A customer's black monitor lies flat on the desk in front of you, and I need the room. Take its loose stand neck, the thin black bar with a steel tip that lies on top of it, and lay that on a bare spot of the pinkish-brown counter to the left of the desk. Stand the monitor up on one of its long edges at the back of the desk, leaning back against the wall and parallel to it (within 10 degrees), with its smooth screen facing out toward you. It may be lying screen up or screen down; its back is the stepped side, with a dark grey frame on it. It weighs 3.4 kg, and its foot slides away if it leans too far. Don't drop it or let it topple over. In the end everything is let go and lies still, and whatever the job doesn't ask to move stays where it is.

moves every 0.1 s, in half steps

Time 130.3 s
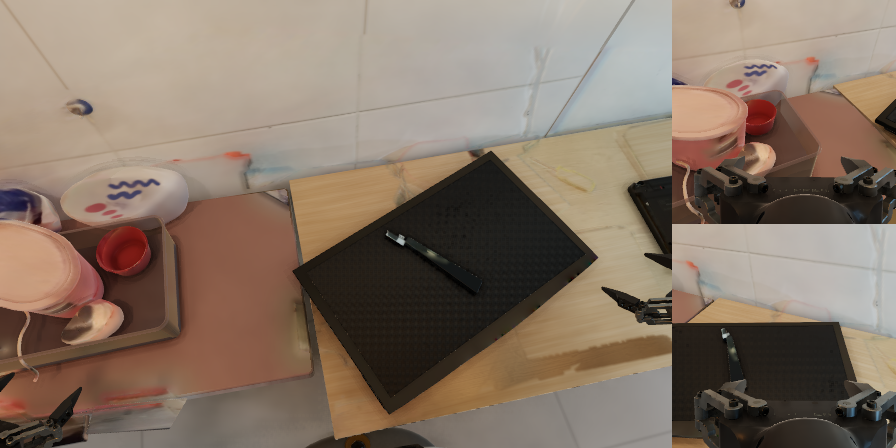C563 R614669317453559566583503556103e638635181 L395665275515560579598499482104e427635137

R495502506e505496507
R484504521500496498500e520486522
R464510541499490494500e542472546
R444518557497484494500e557460572
R425530565497482494500e563450595
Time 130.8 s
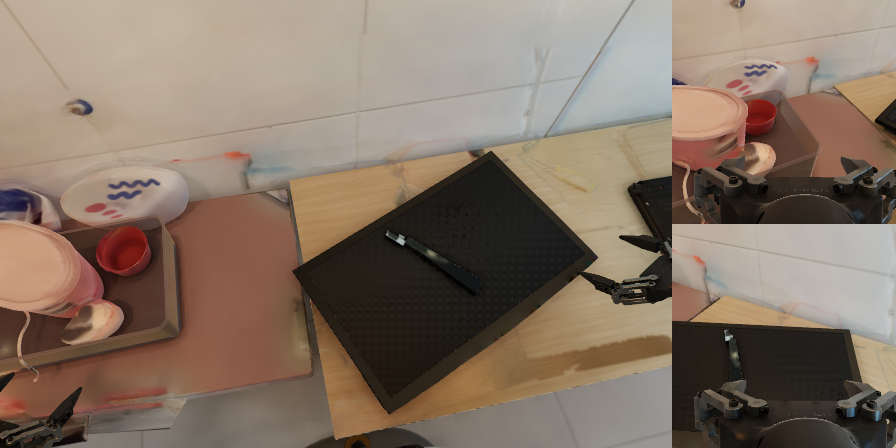C563 R605671327451561562578500563103e646629192 L395665275515560579598499482104e427635137

R413542568495482491500e561444613
R395556562493480491500e556444630
R384566553491478491500e544448645
R380578538489480491500e529452652
R379582526489482491500e515460650
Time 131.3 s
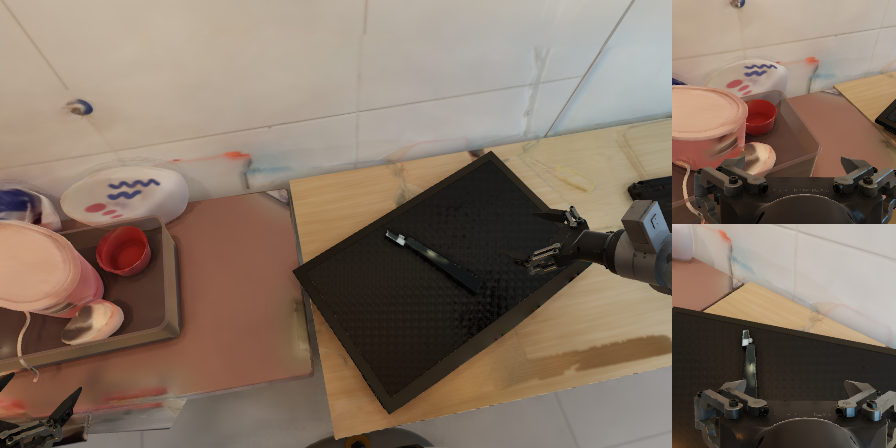C563 R577686341446568549566499575103e657616226 L395665275515560579598499482104e427635137

R385586509489482493500e500470643
R398582498489486493500e490480628
R418574492491490493500e483488607
R437554488493490493500e484496579
R467534491496494496500e490496545
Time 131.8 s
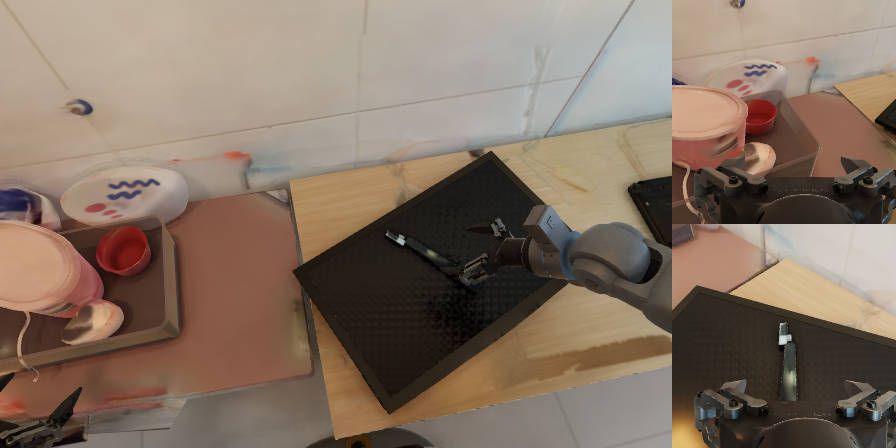C563 R556703340445575538558501582103e656612253 L395665275515560579598499482104e427635137

R488512499e496496518
hold
R500498504
hold
hold
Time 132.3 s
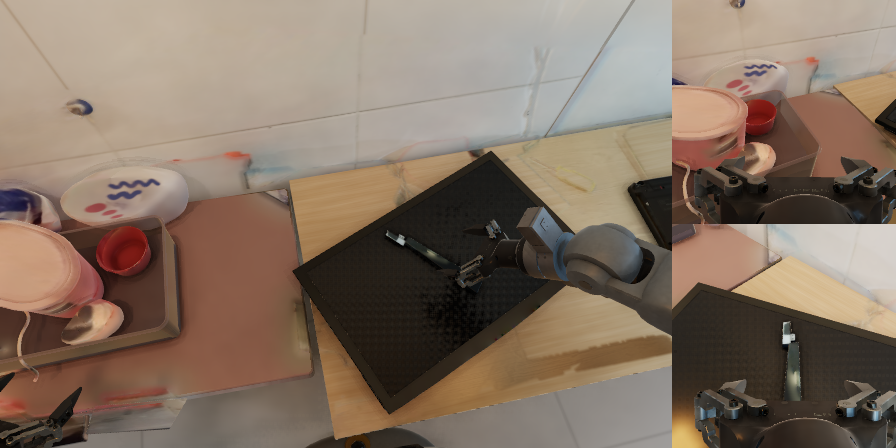C563 R555704340445575537557501582103e655612255 L395665275515560579598499482104e427635137

R500510504500500500480
R495522506500500500480
R495532506498500500485
R498526502
R500524504500498500479
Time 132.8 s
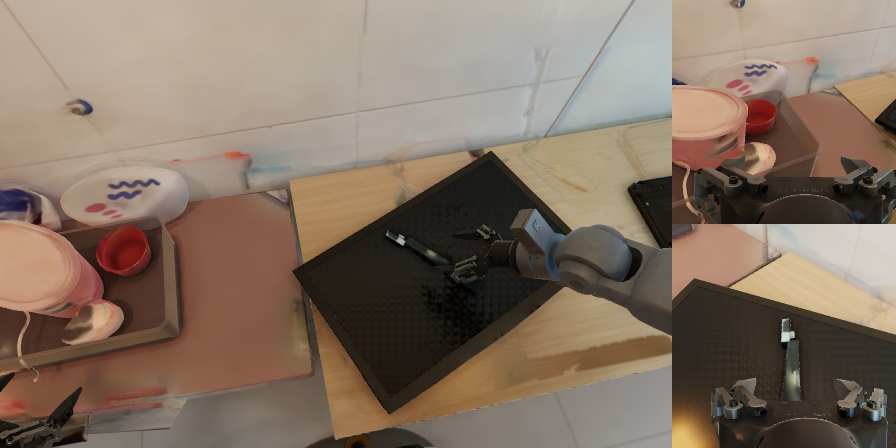C563 R553708341445575537557501582081e654612259 L395665275515560579598499482104e427635137

R496526504500498500479
R496532502498498498485
R498524502
R500526500500500500488
R502530500500500500488
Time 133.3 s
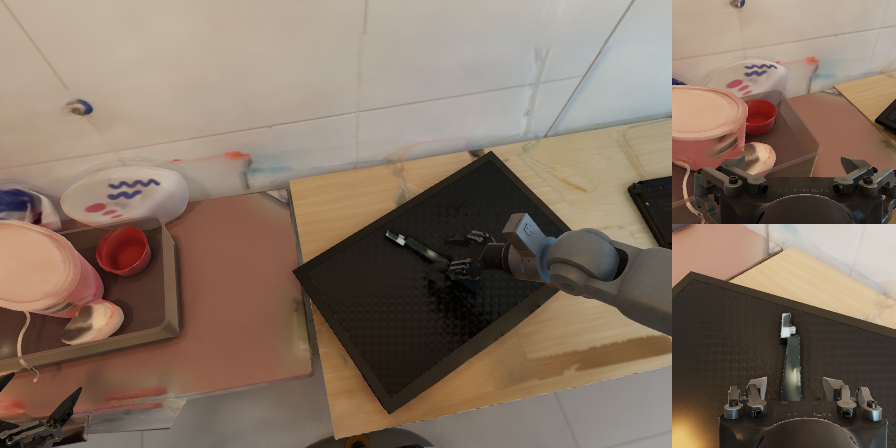C563 R552714342444575537556501583058e652612263 L395665275515560579598499482104e427635137

R502524498498500500491
R502516500500500500491
R502518500500500500493
R502516498498500498460
R502508498500500498460
